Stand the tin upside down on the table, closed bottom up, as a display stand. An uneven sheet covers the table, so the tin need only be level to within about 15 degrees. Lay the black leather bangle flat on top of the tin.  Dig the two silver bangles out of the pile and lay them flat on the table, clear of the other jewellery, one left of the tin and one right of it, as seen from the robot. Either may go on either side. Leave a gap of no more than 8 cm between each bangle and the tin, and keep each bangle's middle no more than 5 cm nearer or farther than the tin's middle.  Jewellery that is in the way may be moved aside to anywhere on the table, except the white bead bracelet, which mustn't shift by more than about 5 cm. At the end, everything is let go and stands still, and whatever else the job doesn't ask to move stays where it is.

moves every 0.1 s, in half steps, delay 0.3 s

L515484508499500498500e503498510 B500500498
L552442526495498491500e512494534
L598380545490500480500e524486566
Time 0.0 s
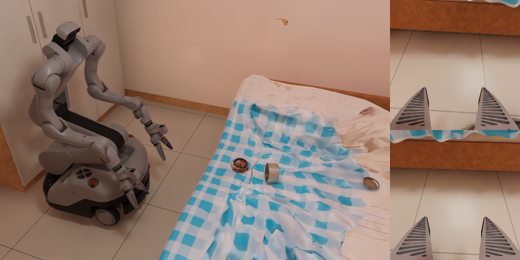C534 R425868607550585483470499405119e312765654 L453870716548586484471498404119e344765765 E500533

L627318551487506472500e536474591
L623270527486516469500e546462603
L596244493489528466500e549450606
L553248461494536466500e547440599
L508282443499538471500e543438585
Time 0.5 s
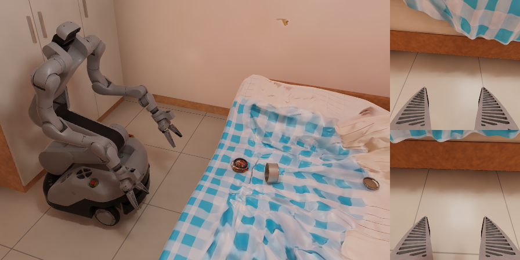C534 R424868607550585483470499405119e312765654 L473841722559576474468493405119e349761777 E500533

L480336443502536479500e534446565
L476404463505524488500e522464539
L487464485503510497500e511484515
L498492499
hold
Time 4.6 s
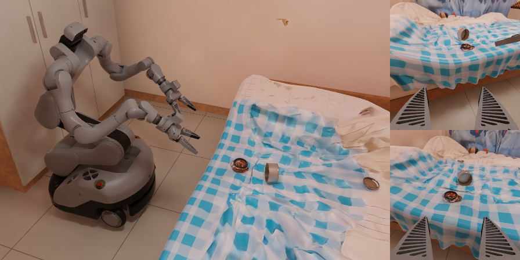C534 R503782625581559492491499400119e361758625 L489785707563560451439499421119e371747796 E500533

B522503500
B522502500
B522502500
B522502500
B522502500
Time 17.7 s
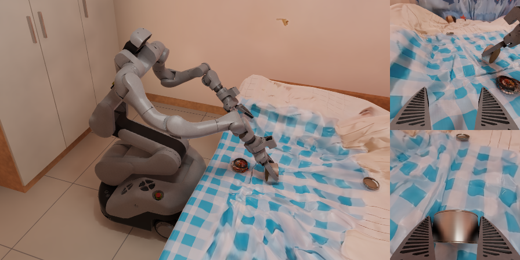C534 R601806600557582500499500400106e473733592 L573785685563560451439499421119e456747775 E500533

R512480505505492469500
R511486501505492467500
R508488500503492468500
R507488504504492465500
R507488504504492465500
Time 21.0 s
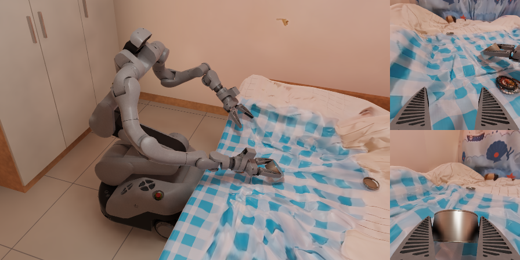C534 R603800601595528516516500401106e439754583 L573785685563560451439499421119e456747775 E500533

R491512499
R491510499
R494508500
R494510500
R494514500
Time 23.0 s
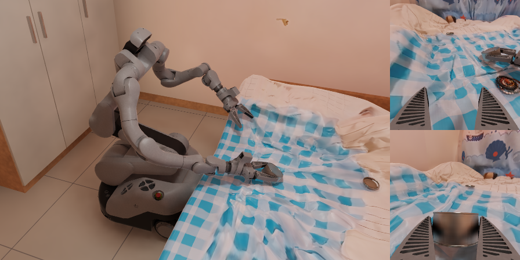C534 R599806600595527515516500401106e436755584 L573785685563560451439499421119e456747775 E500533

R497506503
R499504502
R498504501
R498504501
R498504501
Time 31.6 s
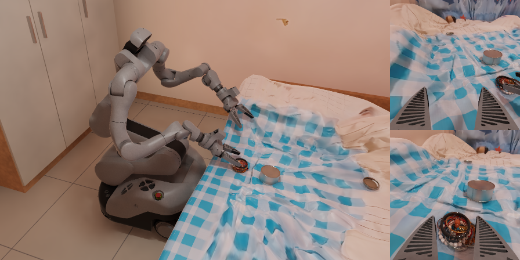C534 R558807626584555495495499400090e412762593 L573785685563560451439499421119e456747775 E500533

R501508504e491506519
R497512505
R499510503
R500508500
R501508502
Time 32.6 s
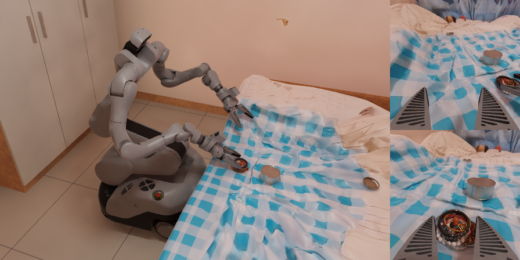C534 R559810625584555495495499400090e411763595 L573785685563560451439499421119e456747775 E500533

R499510503
R501506502
hold
R499500504
R499500504
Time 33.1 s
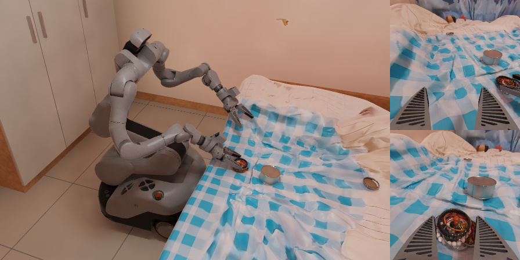C534 R559811626584555495495499400090e411763597 L573785685563560451439499421119e456747775 E500533

hold
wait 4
R500500500500500500495
R500500500500500500495
R500500500500500500495
R500500500500500500495
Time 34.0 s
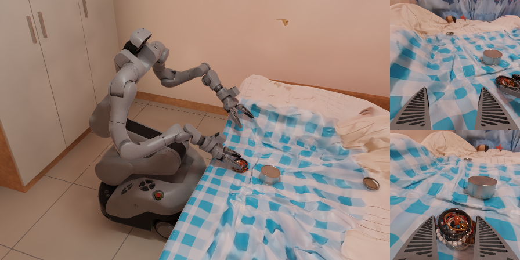C534 R559811626584555495495499400089e411763597 L573785685563560451439499421119e456747775 E500533

R500500500500500500495
R500500500500500500495
R500500500500500500495
R500500500500500500495
R500500500500500500495
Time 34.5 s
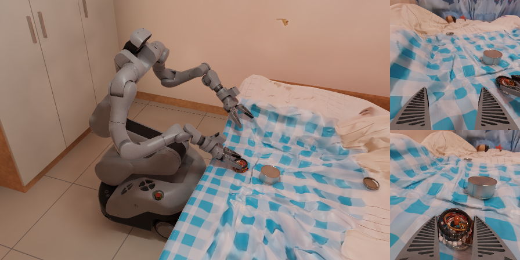C534 R559811626584555495495499400079e411763597 L573785685563560451439499421119e456747775 E500533

R500500500500500500495
R500500500500500500495
R500500500500500500495
R500500500500500500495
R500500500500500500508
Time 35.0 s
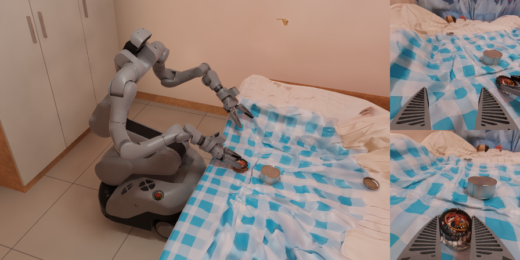C534 R559811626584555495495499400071e411763597 L573785685563560451439499421119e456747775 E500533

R500488500
R500476500
R501470497
R501470497
R501472497
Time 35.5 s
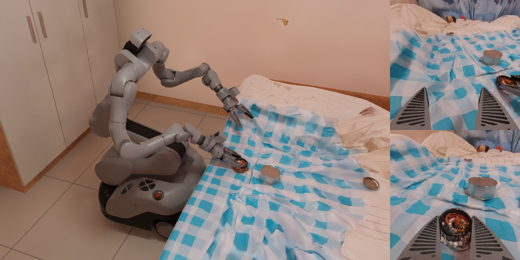C534 R559810626584554495495499400070e411763597 L573785685563560451439499421119e456747775 E500533

R501472497
R503470497e505504515
R503468497e504506520
R499470503
R498476501
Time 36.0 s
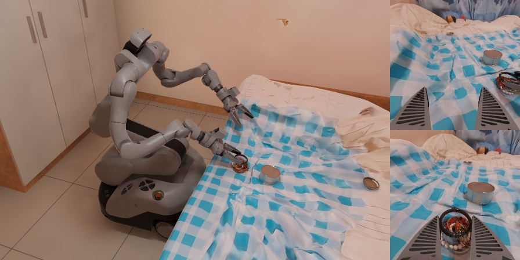C534 R559803626584555495495499400070e412764597 L573785685563560451439499421119e456747775 E500533

R500486500
R501494497
R501496497
R501498497
R501498497
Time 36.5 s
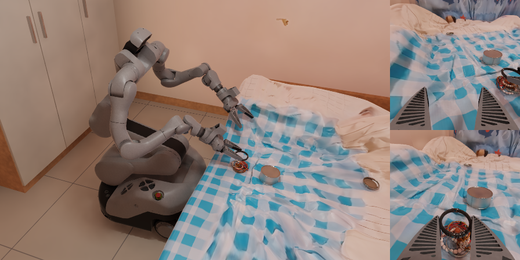C534 R559798626584555495495499400070e413764600 L573785685563560451439499421119e456747775 E500533

hold
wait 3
R521498485e517500501
R571498451492500500500e558498505
R620496415486500502500e608492511
R647486392487500506500e640478513
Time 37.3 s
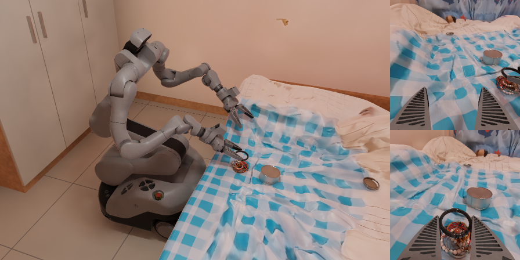C534 R560798626584555495495499400070e416764600 L573785685563560451439499421119e456747775 E500533

R639482401493500511500e647464515
R609480427498500513500e628458515
R567482460500500508500e585466509
R529488487e535484504
R508498498
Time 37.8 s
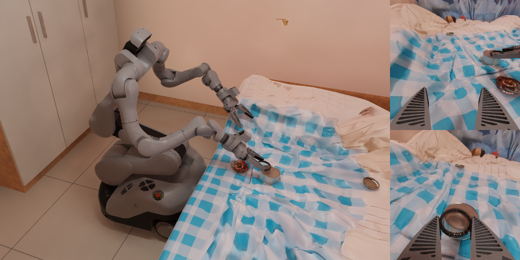C534 R588797604580560491496491401070e440760602 L573785685563560451439499421119e456747775 E500533

hold
R499502496
hold
hold
hold
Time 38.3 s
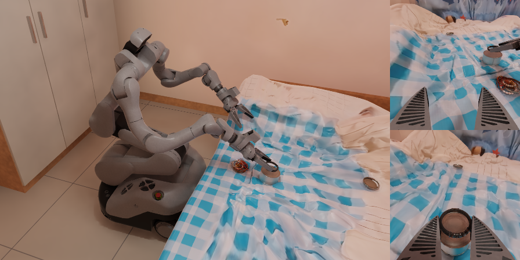C534 R594795601578561491496491400070e449756603 L573785685563560451439499421119e456747775 E500533

R502504499
R502508499499500498500
R502508499
R501512502499498496500
R501512502
R498512501
R499510503
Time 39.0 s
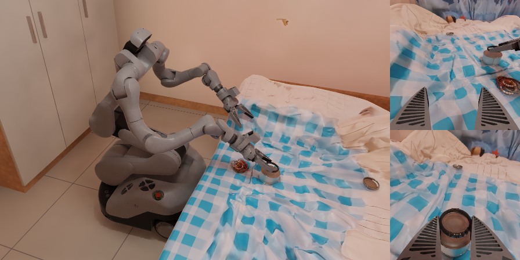C534 R595796600579560491496491401070e448756603 L573785685563560451439499421119e456747775 E500533

R501508502499500498500
R501508502
R499510503499498498500
R499510503499498496500
R498510501
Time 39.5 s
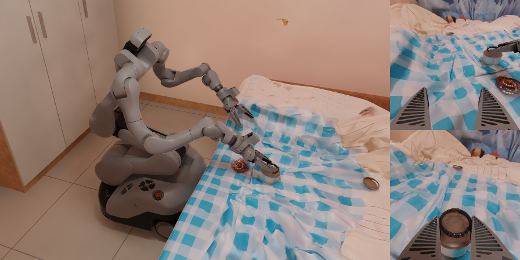C534 R595797600580559491496490401070e447757602 L573785685563560451439499421119e456747775 E500533

R499510503
R501510502
R501508502497500499500
R501506502
R499506503
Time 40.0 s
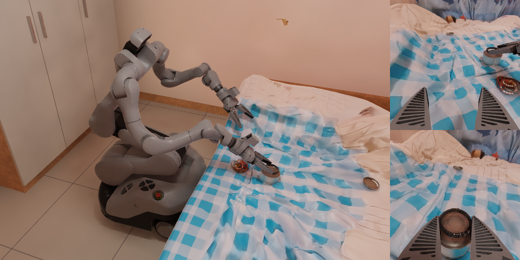C534 R595799600581557491496490401070e445758602 L573785685563560451439499421119e456747775 E500533

R498506501
R498504501
hold
hold
hold
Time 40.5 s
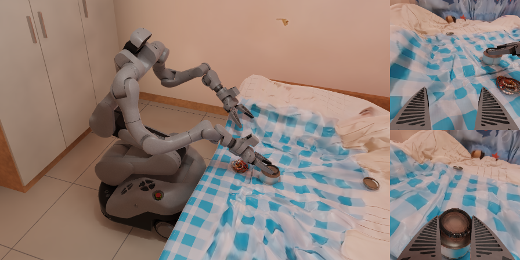C534 R595800600582557491496489401070e445758602 L573785685563560451439499421119e456747775 E500533

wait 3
R500500500499500498520
R500498500499500498520
R500496500500500500511
R501494502
R501482502504506499500
R503470501506512498500
R500480506506508498500
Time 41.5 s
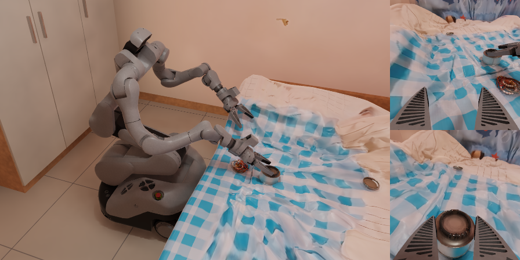C534 R595800600582557490496489401088e444758602 L573785685563560451439499421119e456747775 E500533

R499486509508514500500
R499486503512524498500
R500484515514528498500
R498488515514528498500
R502492512510516497500
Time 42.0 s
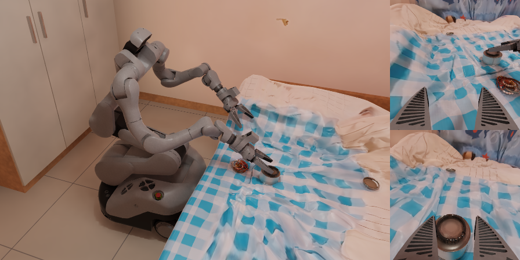C534 R595795598581556482484492402088e446758608 L573785685563560451439499421119e456747775 E500533

R502498506504504499500
hold
hold
hold
R484508496e483508499
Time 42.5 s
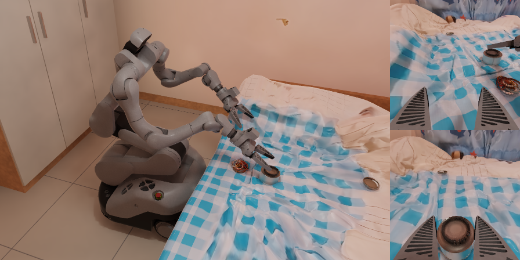C534 R595792600579556474470499405088e446759619 L573785685563560451439499421119e456747775 E500533

R441528499497504499500e437528492
R385550508495504497500e380544483
R342566536e338544477
R322566555503498503500e325528475
R337554563506496505500e344510477
R387534547506496505500e395500484
R446518523e452498494
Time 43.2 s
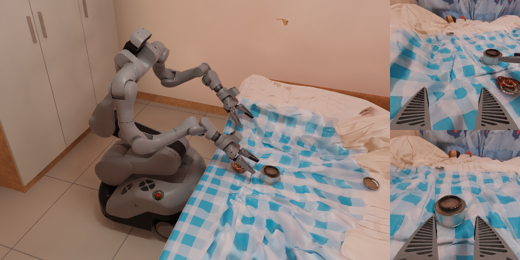C534 R572800604579554472468497405088e426765616 L573785685563560451439499421119e456747775 E500533

R486506509
R498500507
R500500506
R500500506
R500500506
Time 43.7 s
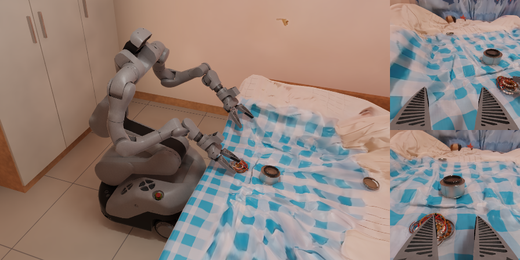C534 R553806610578556474469499405088e406766614 L573785685563560451439499421119e456747775 E500533

R499500504
R499500504
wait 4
R501506502500500500460
R503512501500500500460
R501512497498500501460
R502510493497502499468e492500530
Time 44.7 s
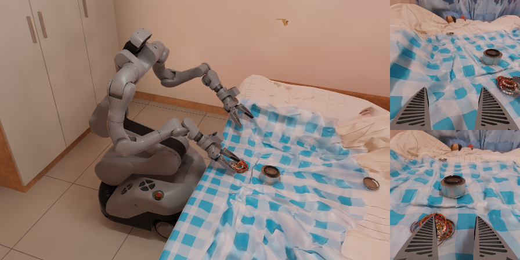C534 R553806611579556475470500405078e406766614 L573785685563560451439499421119e456747775 E500533

R502510493497502499478e492500536
R497518499
R498514494
R501510491
R501508491e497500518
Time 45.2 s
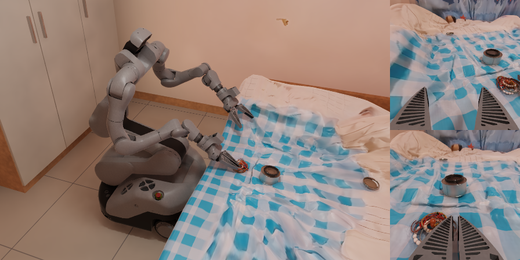C534 R554809612579556475470500405011e405766618 L573785685563560451439499421119e456747775 E500533

R502506493e498500521
R499510496
R500510492
R499508490
R501506489
